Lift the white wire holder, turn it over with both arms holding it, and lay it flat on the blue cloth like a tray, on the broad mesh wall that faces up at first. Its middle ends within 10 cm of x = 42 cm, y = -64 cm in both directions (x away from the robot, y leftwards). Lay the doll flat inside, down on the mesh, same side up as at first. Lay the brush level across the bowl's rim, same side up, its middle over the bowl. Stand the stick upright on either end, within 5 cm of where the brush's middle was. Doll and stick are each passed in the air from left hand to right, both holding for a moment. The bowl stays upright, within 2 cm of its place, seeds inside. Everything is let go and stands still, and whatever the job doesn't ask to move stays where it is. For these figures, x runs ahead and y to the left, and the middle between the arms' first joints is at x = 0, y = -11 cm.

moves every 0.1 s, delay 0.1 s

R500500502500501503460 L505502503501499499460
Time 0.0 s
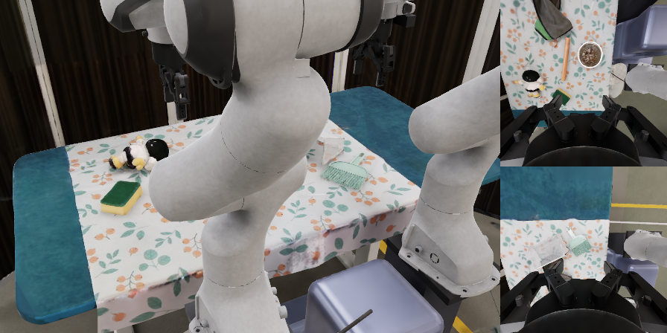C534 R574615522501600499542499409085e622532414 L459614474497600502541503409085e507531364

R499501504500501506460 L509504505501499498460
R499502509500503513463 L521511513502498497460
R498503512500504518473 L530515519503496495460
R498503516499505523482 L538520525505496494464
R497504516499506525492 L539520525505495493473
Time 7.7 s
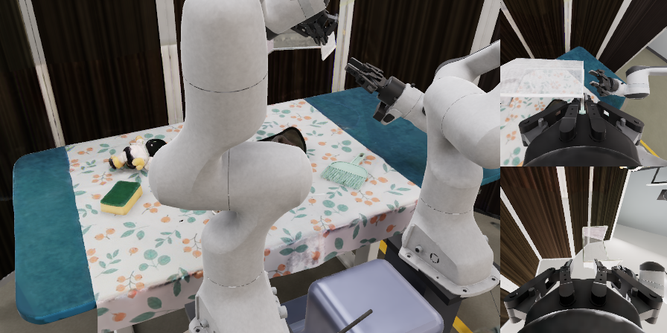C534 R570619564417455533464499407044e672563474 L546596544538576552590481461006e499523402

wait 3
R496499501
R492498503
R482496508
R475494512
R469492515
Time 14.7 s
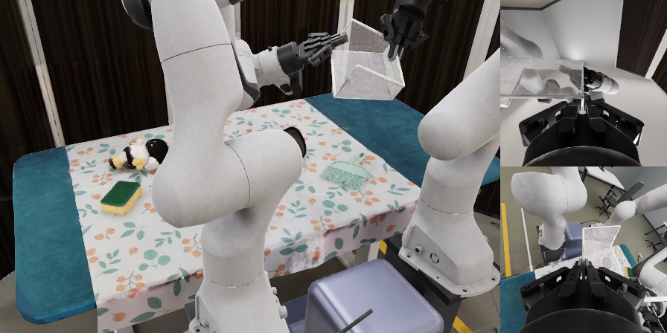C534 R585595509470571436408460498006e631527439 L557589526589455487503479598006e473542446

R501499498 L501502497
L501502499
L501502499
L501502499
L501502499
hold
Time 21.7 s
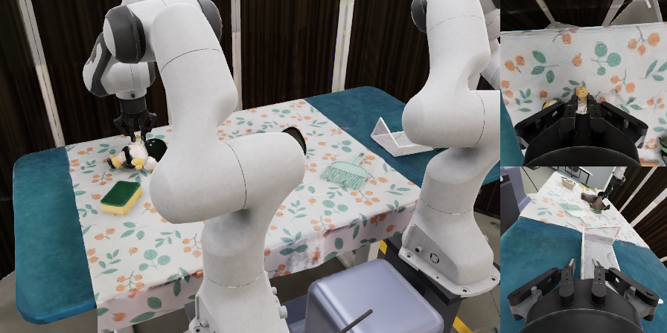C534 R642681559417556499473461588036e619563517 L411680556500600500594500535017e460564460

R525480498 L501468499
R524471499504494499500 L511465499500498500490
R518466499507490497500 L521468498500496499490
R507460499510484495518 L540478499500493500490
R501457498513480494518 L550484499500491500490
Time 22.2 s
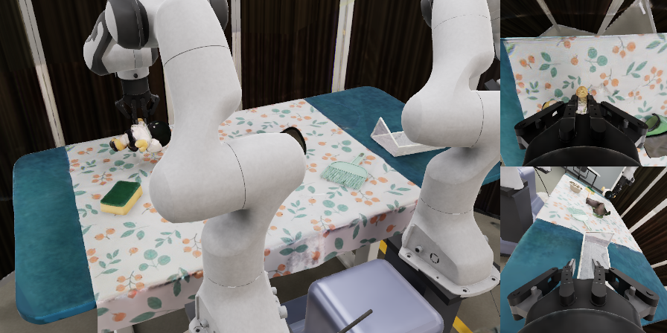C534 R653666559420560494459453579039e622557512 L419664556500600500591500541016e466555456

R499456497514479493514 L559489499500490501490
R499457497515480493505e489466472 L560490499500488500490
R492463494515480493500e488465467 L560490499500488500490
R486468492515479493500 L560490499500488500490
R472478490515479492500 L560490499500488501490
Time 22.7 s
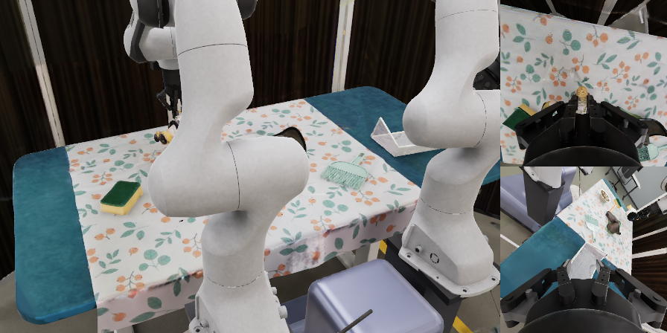C534 R651646558431571485431443545053e617543500 L448659557501600499582500557016e477547452

R464485489515479492500 L560490499500489501490
R458489486515480493500 L559489500501489501490
R460489486515480493500 L558490499501488501490
R460488487516479493500 L559490499500488500490
R459489487516479493500 L560490499500488500490
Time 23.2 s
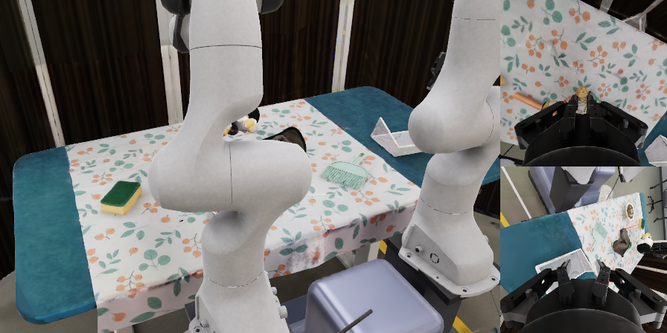C534 R630636553450585484415448492053e615527470 L484653558500600500567500575016e490542449

R459490487515480493500 L560490500500488500490
R461491487515480492500 L560489500500488501490
R460490489515480492500 L559489500499488501490
R459489489515480493500 L559489501500489501490
R459490488515480493500 L559490502500489500490
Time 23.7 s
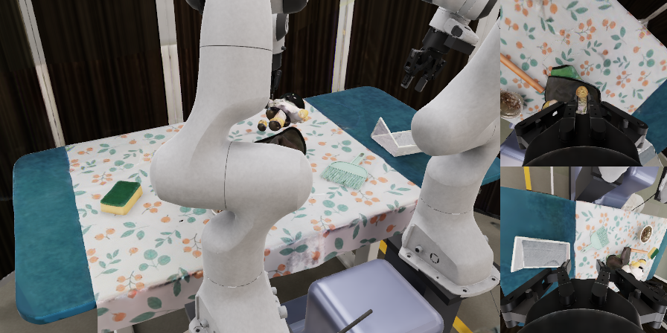C534 R608630548466594494421468447053e625525442 L517647558500600500549500587016e500541448

R460490489516479493500 L559491502500488500490
R460490489516480493500 L554491501500489500490
R460490489515480493500 L549491502500490500490
R463491489514481493500 L532494501499493501490
R465491490513482494500 L519496502499496501490
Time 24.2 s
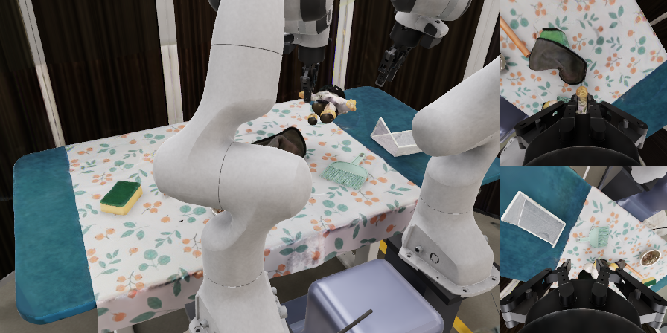C534 R587623543477597511446497416053e630529427 L545643558500600500532500595016e508544449

R477494494509488496500 L505499501
R486497496505493498500
R496500498502497499500
R498501498
R500501498
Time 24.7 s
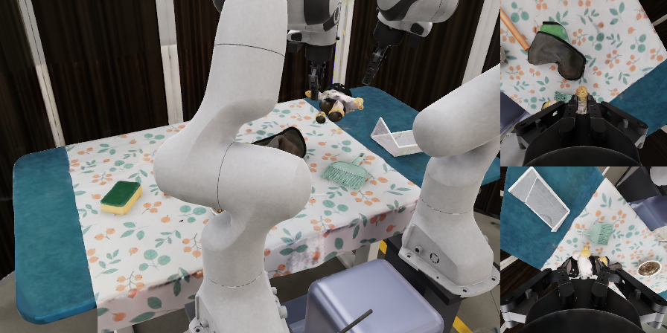C534 R580621542479596517457507410053e632531423 L546643559500600499531501595016e510545450

hold
hold
hold
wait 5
R499505501
R498510501
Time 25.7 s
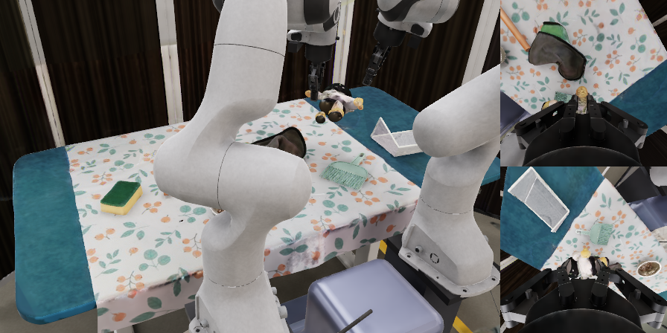C534 R580622541479596517457507410053e632531423 L546643559500600499531501595016e510545450

R496523504
R494531506
R492535507
R492532507
R494525506
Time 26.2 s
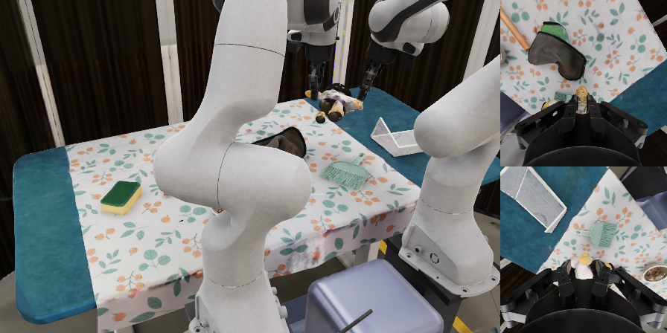C534 R577635543480596517457507410053e628527431 L546643559500600499531501595016e510545450

R495520505
R497511503
R498505501
R500502501500500501460
R499501500500500501460
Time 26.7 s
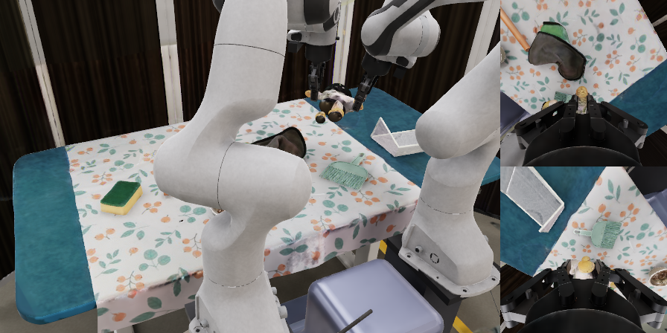C534 R576642545480596517457507410052e625525439 L546643559500600499531501595016e510545450

R499501500500500500460
R499500500500500500460
R500500501500500500470
R501500502500500500478
R501500502500500500478
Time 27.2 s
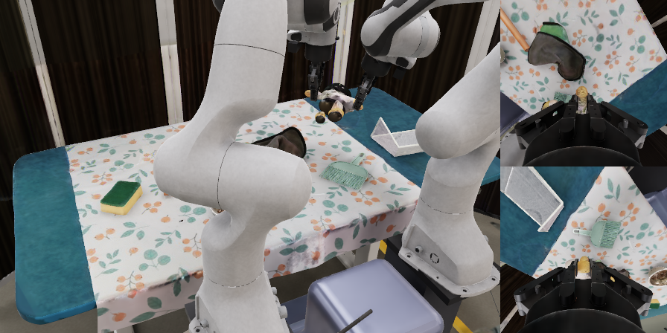C534 R575642544479596517457507410022e625525439 L546643559499600500530500595016e510545450

R501500502500500500478
hold
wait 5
L500500500500500500528
L500499500500500500528
L500494500500500500527
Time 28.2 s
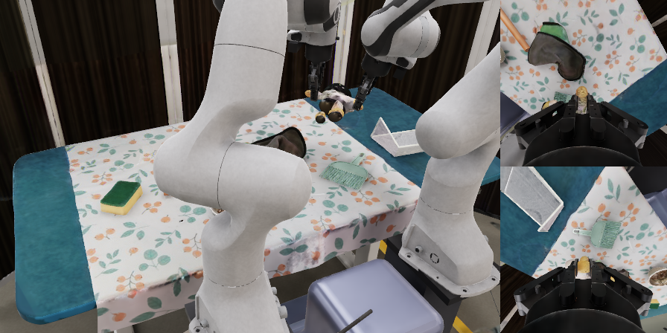C534 R576642544479596517458507410022e625525439 L546643559499600500531501595021e510545450

L500488501500500499519
R506501501 L497477499500499499510
R513502504500501500490 L494471498
R532505511500503500490 L481481490501496500500
R544507516500503500490 L470496482501493500500
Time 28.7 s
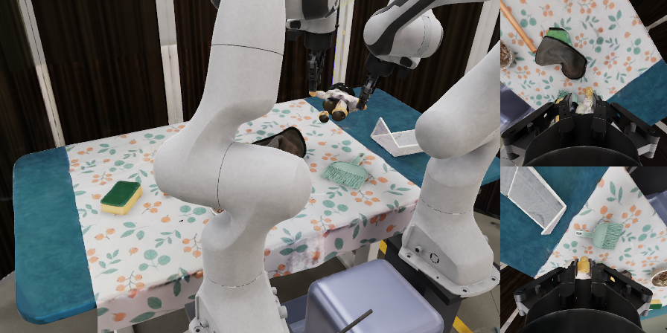C534 R580643546479596518456507411022e625525440 L544633557500600499530501595044e508541446

R555508520500503500490 L456517472501490499500
R557508521500503500490 L451524469501489499500
R558509522500504500490 L448527466501489499500
R558509522500504500490 L449526467502489499500
R557509522500503500490 L450525467502489499500
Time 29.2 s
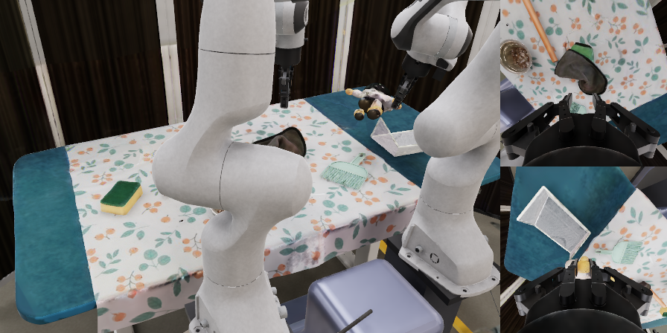C534 R613648558481596520449507415022e623525449 L518643539501600499510501599044e500532433

R557509522500504500490 L449526467501489499500
R552509520499503500490 L450526468501488499500
R547508519499502501490 L449526468502488499500
R530505514499502501490 L449525467502489499500
R519503510 L449525467502490499500
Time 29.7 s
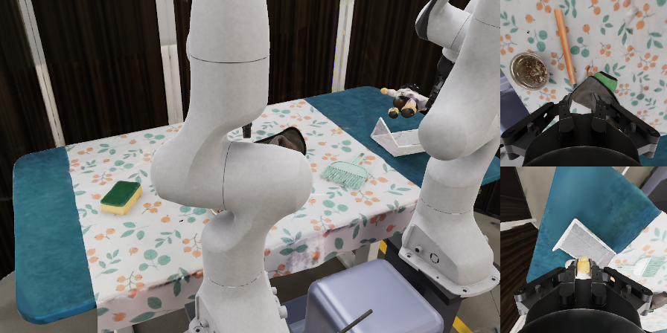C534 R638652567483596520444507418021e616525464 L493655522503600499490501600044e494528425

R503501503 L452523470501490499500
L456521473501490500500
L471514483501494500500
R499500499 L482508490502497500500
R499500499 L494503498
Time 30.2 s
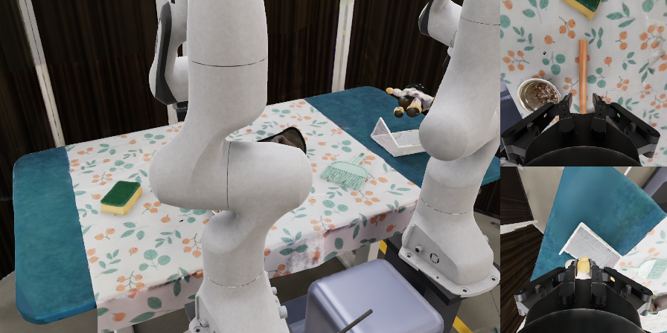C534 R641652569483596520443507418021e611526469 L472665508504600500475501597044e489527421

L497501501
L499500503
L500500503
L500500502
L499500502
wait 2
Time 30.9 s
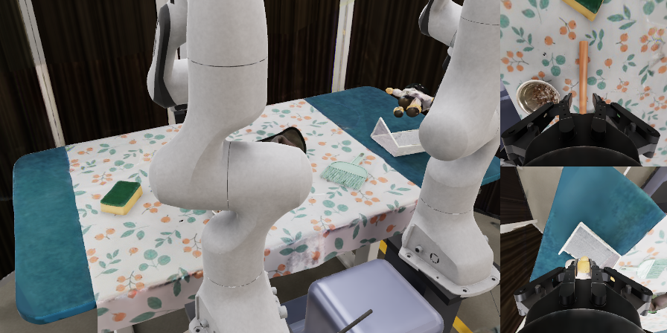C534 R641652569482596520443507418021e611526470 L471665507504600501475500597044e489527422

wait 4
R500504500 L500505500
R499509500500501500490 L499510500
R499521501500502500490 L499522500
R499529502501502499490 L499529500
R500536502 L500533500
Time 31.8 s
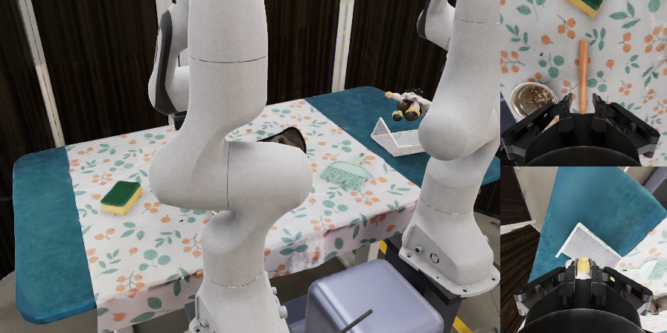C534 R641658569482596520442506419021e607528474 L471672507504600501474500597044e489528426

R500537503 L501532501
R501534503 L502525502
R501532503 L502521502
R499523502 L501511501
R500517502 L500505501
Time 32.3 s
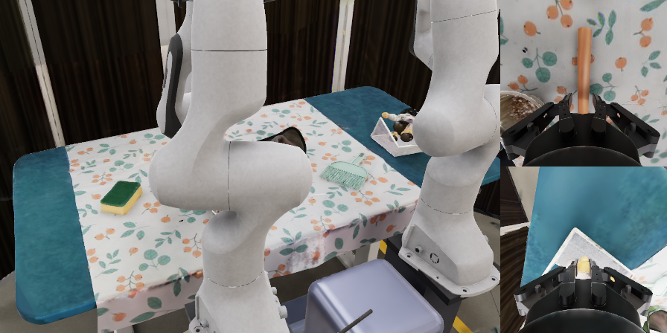C534 R640677569483596520442507419021e598536491 L471686507503600501474500597044e489534439

R501509502 L500500500500500500460
R501506501 L501500500500500500460
R500503501 L501500500500500500460
L501500500500500500469
L501500500500500500476
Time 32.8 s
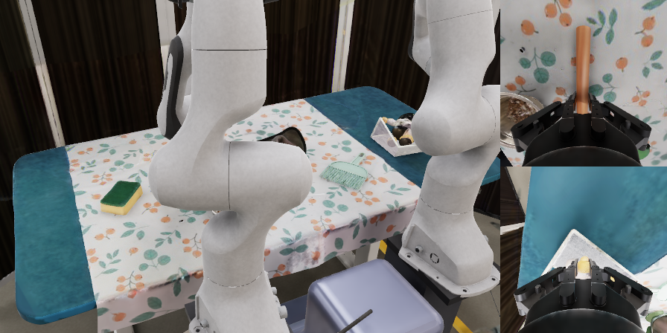C534 R641679569483596521442507419021e597538494 L471686507503600501474500597024e489535439

L501500500500500500476
L501500500500500500476
hold
R501500500500501500517 L500495500
R501500499500501500517 L500490500
